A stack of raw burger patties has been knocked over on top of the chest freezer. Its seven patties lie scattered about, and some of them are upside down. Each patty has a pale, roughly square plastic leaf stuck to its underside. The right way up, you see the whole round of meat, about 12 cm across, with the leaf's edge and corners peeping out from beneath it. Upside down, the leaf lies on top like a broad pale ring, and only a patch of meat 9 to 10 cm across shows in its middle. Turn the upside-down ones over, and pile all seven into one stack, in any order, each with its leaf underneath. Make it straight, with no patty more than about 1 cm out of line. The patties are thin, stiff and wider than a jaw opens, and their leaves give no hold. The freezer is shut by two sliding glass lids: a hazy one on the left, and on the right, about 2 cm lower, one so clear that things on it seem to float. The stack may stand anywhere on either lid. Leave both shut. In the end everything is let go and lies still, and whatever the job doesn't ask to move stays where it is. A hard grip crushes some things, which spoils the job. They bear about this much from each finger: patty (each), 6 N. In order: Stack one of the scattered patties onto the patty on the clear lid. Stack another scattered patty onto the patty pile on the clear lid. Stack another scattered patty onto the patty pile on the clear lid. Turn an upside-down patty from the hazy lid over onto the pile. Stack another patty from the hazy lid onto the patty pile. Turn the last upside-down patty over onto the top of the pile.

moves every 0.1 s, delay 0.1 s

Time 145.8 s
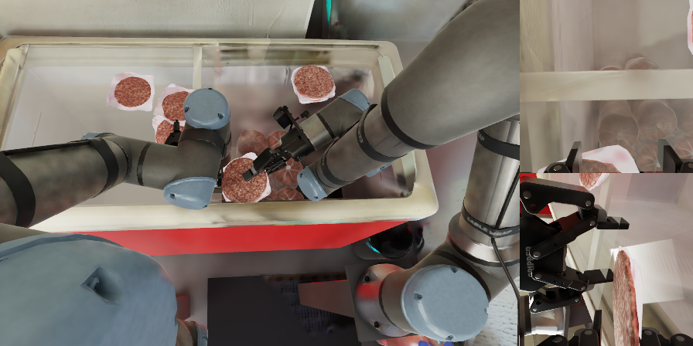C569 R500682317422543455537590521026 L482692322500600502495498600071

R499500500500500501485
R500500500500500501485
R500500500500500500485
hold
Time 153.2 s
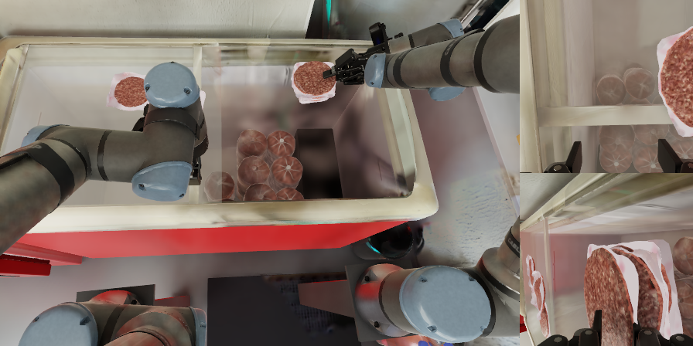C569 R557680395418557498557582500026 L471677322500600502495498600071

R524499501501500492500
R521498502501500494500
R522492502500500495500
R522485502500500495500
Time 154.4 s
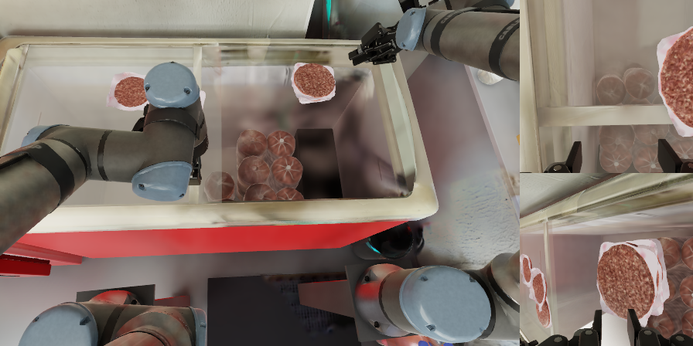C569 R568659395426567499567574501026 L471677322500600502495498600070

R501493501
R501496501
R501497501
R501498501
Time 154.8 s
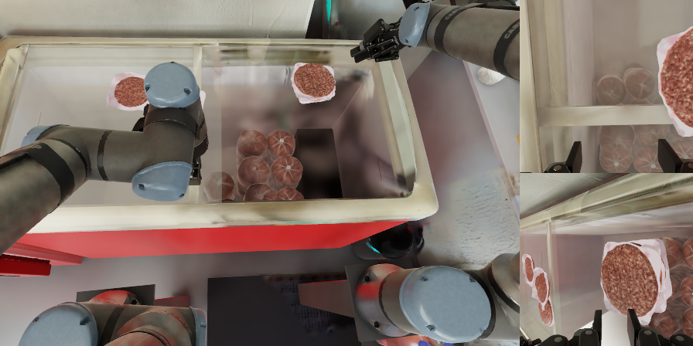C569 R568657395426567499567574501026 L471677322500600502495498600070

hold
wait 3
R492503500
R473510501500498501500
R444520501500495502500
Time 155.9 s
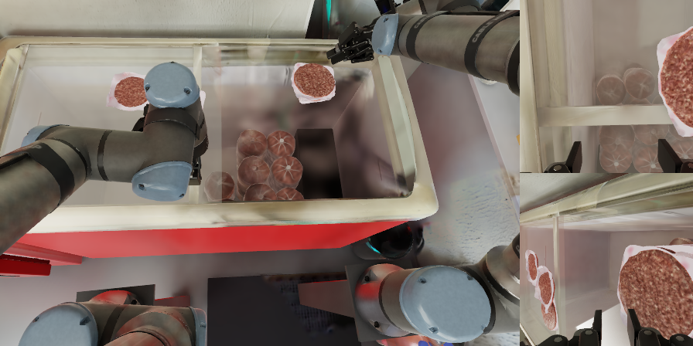C569 R546664395424565494565576507026 L471677322500600502495498600070

R364542458499486506500
R389534462499488505500
R377537445498486505500
R411527456498489504500
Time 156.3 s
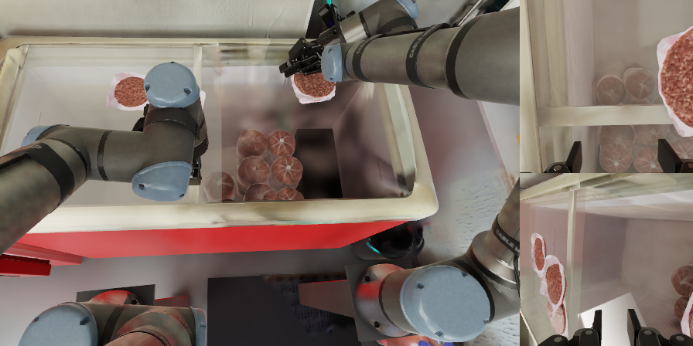C569 R517672388422562486560579513026 L471677322500600502495498600070

R400529441498487505500
R397530428497486505500
R417524439498489504500
R419524432497488504500
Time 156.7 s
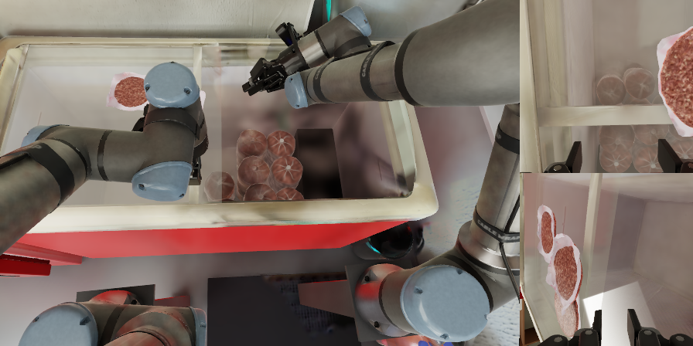C569 R493679374422558477555581518026 L471677322500600502495498600070

R431521434497490504500
R445518443497491503500
R462513458498494502500
R478509473499496501500
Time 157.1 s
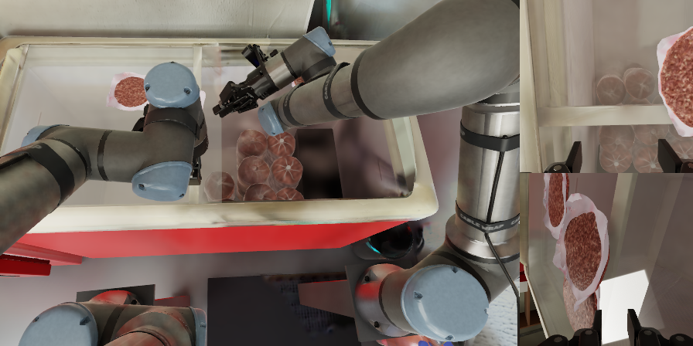C569 R477683360422555469551583521026 L471677322500600502495498600070

R489505485
R495504492
R498503496
R499502497
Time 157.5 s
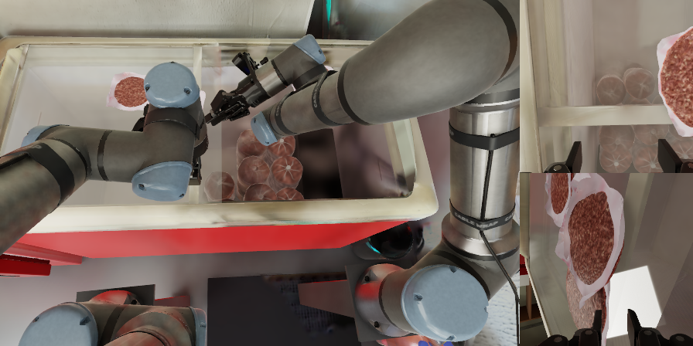C569 R474684357423555468550584522026 L471677322500600502495498600070

R499502498
hold
hold
hold
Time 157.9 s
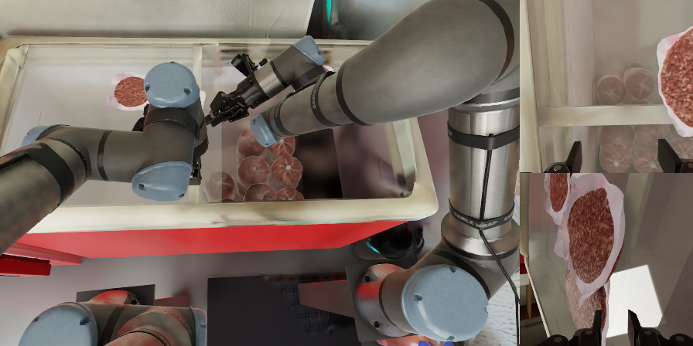C569 R474685356423555468550584521026 L471677322500600502495498600070

hold
L500500501500501500500
L499500504500503500500
L498499509500507499500
L496498515501511498500
L494497522501515497500
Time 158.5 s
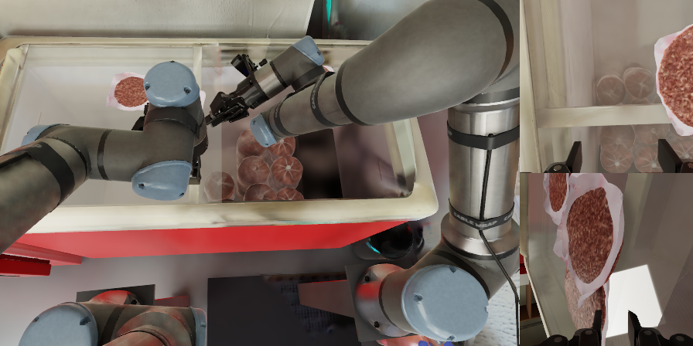C569 R474685356423555468550584521026 L471677323500600502498498600070

L492496528501520496500
L489495534502524496500
L487494539502527495500
L484494543503530495500
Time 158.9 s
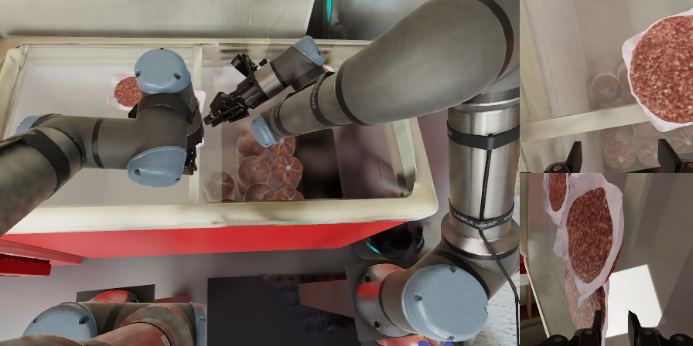C569 R474685356423555468550584521026 L469676330504600503516497599070

L482493546504532495500
L479493548505534494500
L477493550506535495500
L474493550507535495500
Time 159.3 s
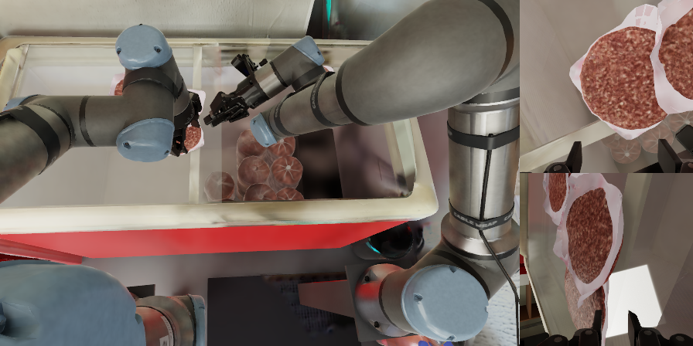C569 R474685356423555468550584521026 L464674341509599504541492591070

L473493549508535495500
L471494548508534496500
L471494546509533496500
L471495543509531497500
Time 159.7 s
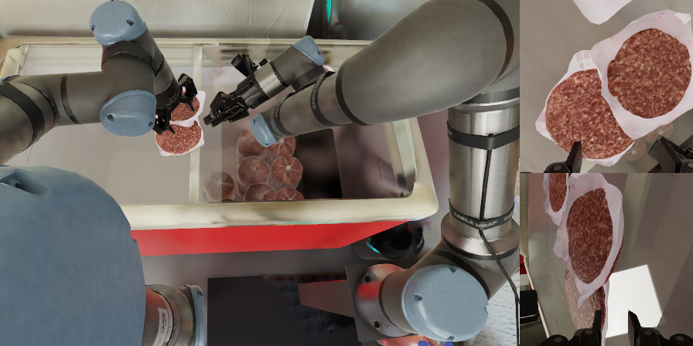C569 R474685356423555468550584521026 L458673353515599507565485574070

L472495539508528497500
L474496534508525498500
L477497529507521498500
L481497523506517499500
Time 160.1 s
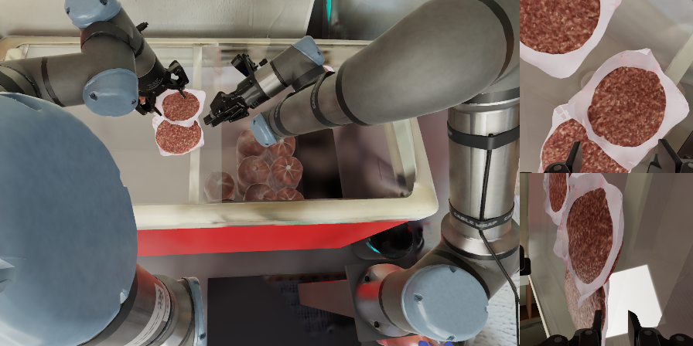C569 R474685356423555468550584521026 L452671362519598510580478556070

L486498517504512499500
L491499511502508499500
L495500506501505499500
L497500503
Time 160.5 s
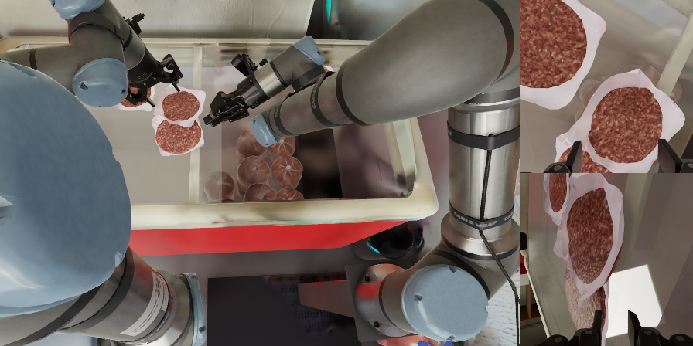C569 R474685356423555468550584521026 L449671366521597511585476547070

L498501501
L499501501
hold
hold
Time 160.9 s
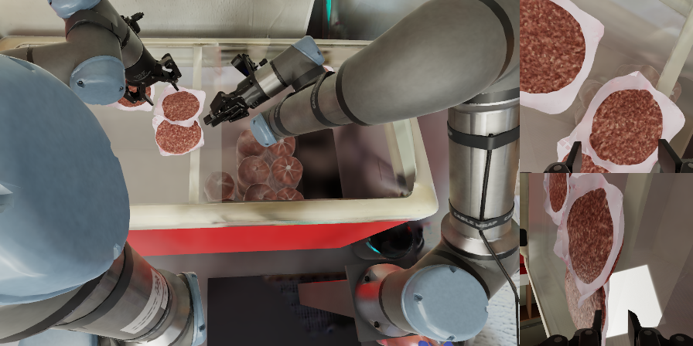C569 R474685356423555468550584521026 L448671366522597511586476546070

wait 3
L500513498
L500537494500501501500
L500549491
L500544491
L499531493
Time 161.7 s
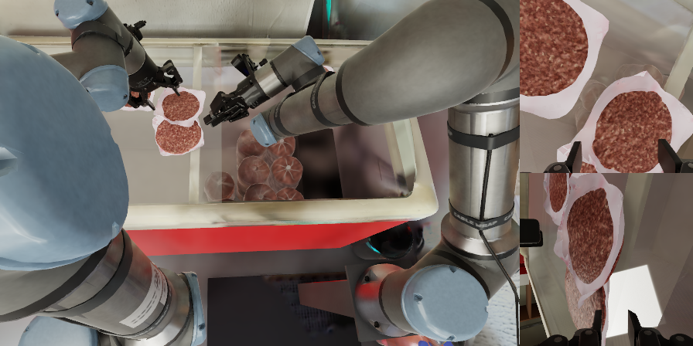C569 R474685356423555468550584521026 L448679365522597511586476545070

L499518495
L499509497
L499505498
L500502499
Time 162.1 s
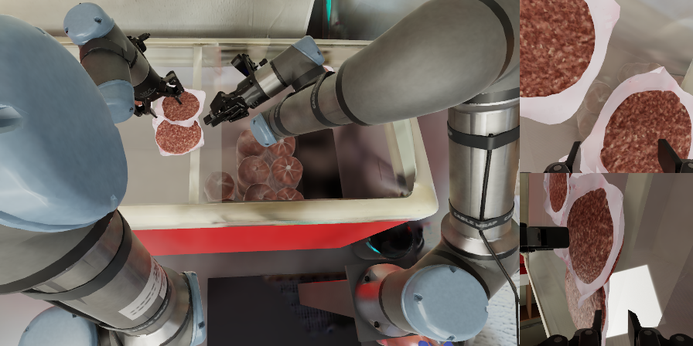C569 R474685356423555468550584521026 L448683364521597511586476545070

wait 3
L500501500
L501502500
L502503501
L502503501
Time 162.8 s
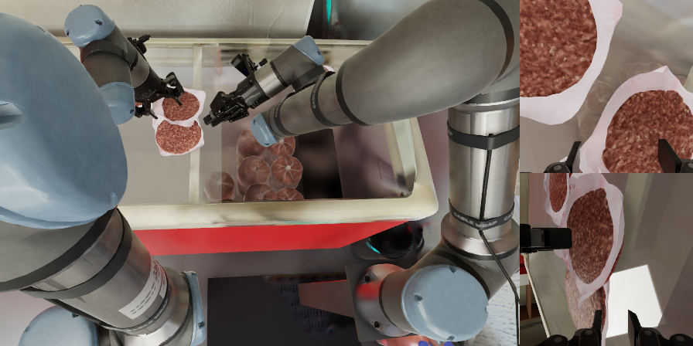C569 R474685356423555468550584521026 L448684364521597511586476545070

L504504502
L505504502
L505504503
L506503503
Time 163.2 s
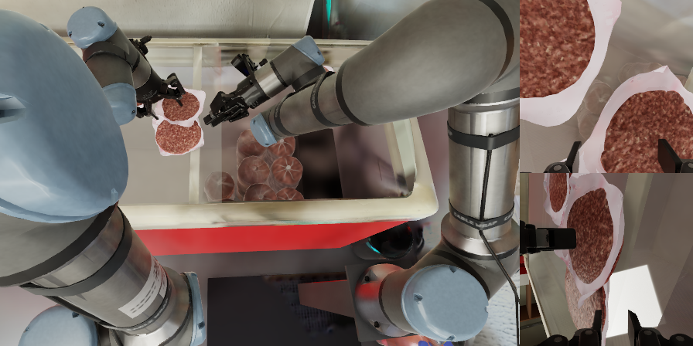C569 R474685356423555468550584521026 L449685364521597511586476545070

L506502504
L506501504
L506500504
L505500504
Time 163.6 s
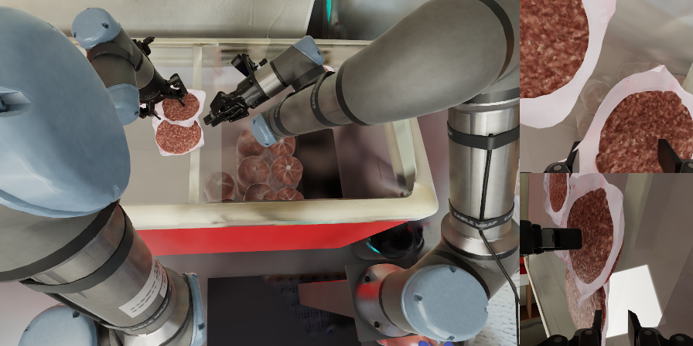C569 R474685356423555468550584521026 L450686365521597511586476545070

L505499504
L505499504
L506499504
L506499504
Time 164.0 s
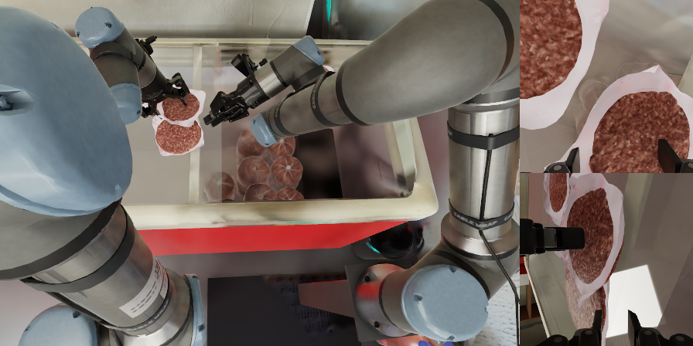C569 R474685356423555468550584521026 L451686366521597511586476545070

L507499504
L508499505
L508499505
L509499505
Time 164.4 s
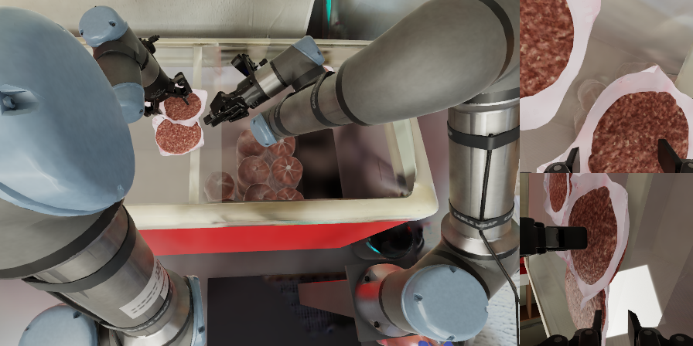C569 R474685356423555468550584521026 L453686366521597511586476545070

L508499505
L508499505
L507499505
L507499504
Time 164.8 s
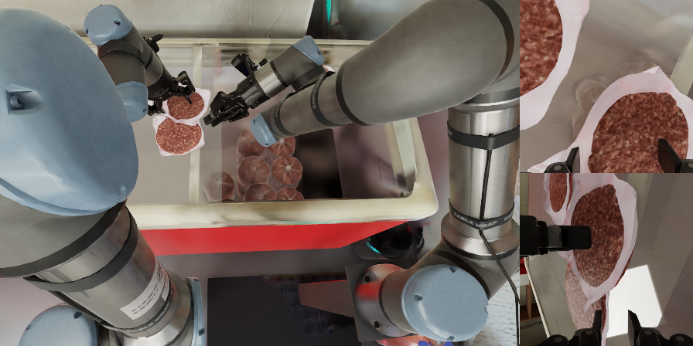C569 R474685356423555468550584521026 L455686367521597511586476545070

L506499504
L506499504
L504499503
L504499503
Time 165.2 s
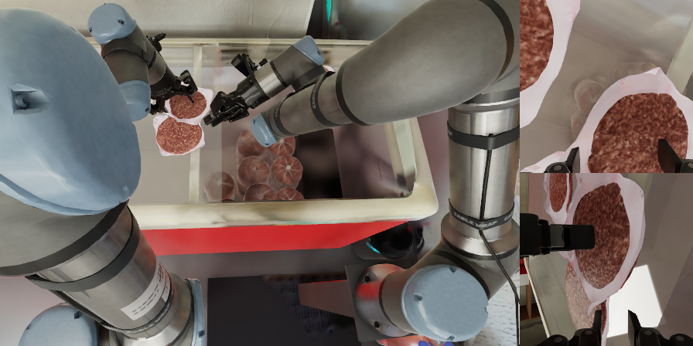C569 R474685356423555468550584521026 L456686368521597511586476545070

L504499503
L504499503
L504499503
L504499503
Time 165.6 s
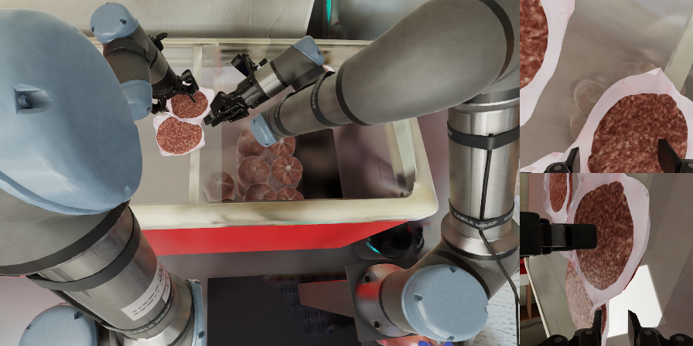C569 R474685356423555468550584521026 L457686368521597511586476545070

L504499503
L504499503
L504499503
L503498502
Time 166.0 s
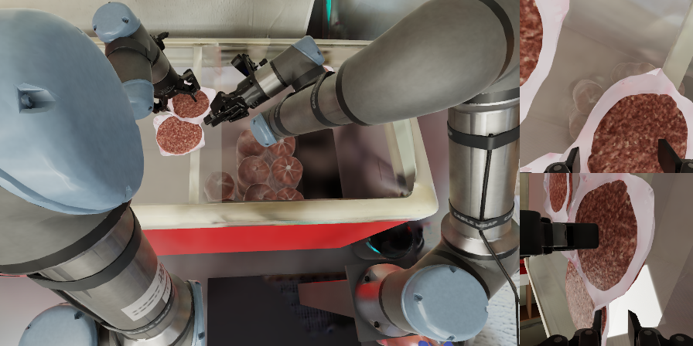C569 R474685356423555468550584521026 L458686369521597511586476545070

L501498501
hold
hold
hold
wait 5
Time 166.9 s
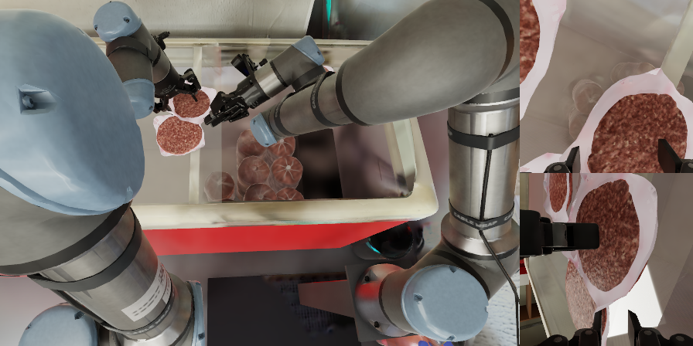C569 R474685356423555468550584521026 L458685369521597511586476545070

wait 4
L501501501500501499500
L502502501
L503502502
L503502502
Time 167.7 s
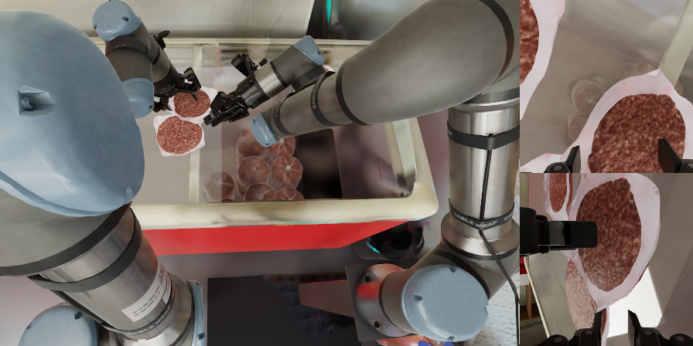C569 R474685356423555468550584521026 L458685370522597511586476544070

L504502502
L505502502
L507501502
L509501503
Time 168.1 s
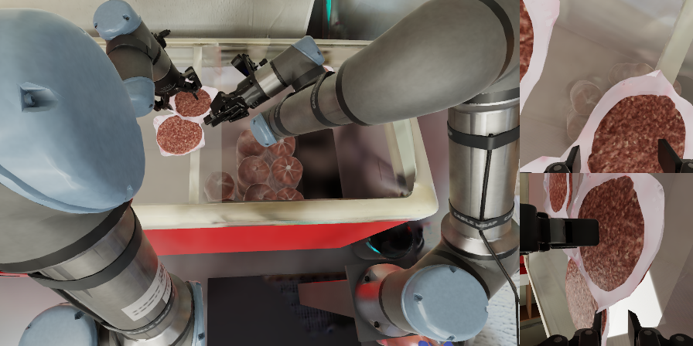C569 R474685356423555468550584521026 L459685370522597511586475544070

L509501503
L509502503
L509502503
L508502502
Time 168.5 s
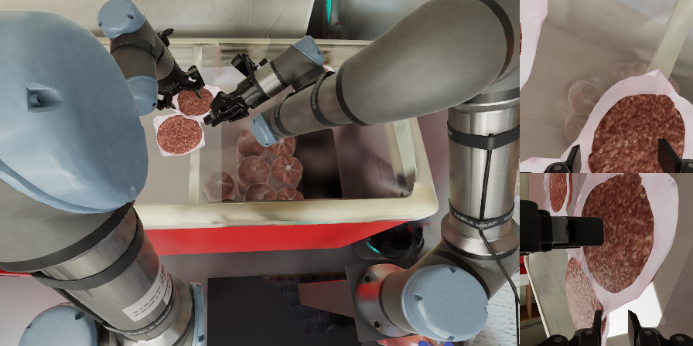C569 R474685356423555468550584521026 L461685371522597511586475544070

L508502502
L507502502
L506502502
L506502502
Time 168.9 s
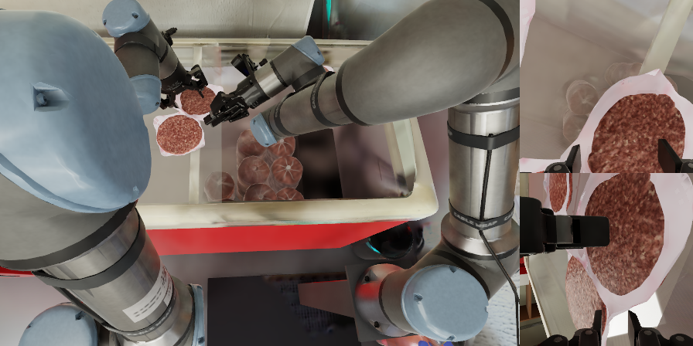C569 R474685356423555468550584521026 L463685372522597511586475544070

L504502501
L504502501
L503502501
L504502501
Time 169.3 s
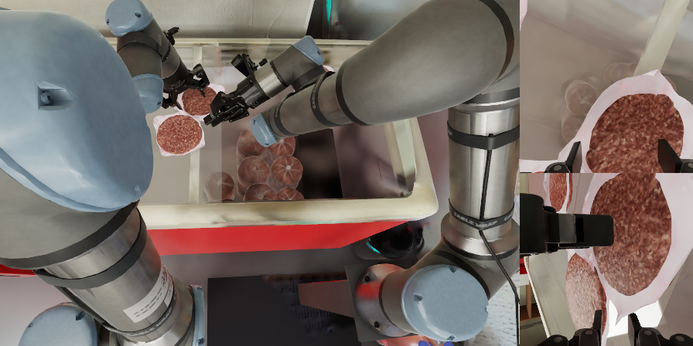C569 R474685356423555468550584521026 L464685372522597511586475544070

L504502501
L504502501
L504502501
L504502501
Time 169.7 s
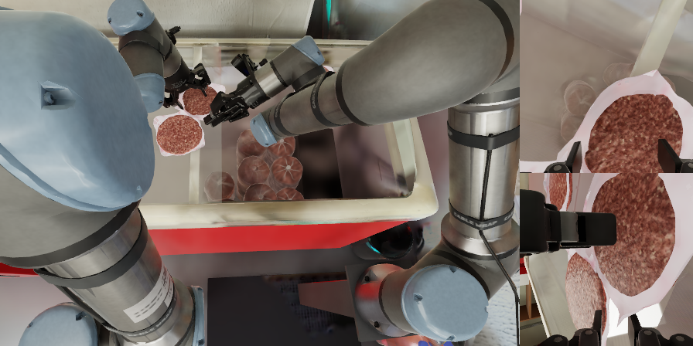C569 R474685356423555468550584521026 L464685373522597511586475544070

L504502500
L504502500
L502502499
L500502498
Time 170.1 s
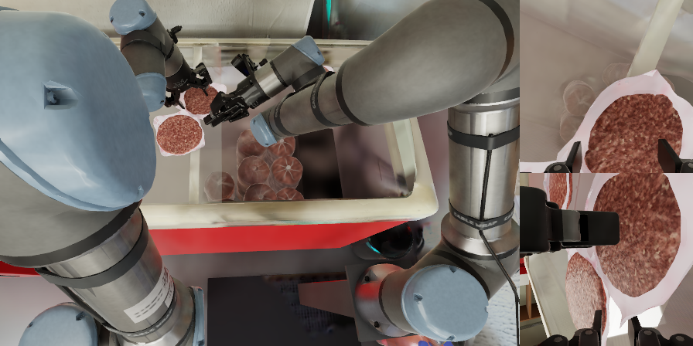C569 R474685356423555468550584521026 L465685373522597511586475544070

L500502498
L499502498
L499502498
L500502498
L500502498
L500501499
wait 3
R505500504 L496501499499502503500
R510500507 L492501498498504505500
R515500511500501500500 L488501498498506507500
R514499511 L488500498498507506500
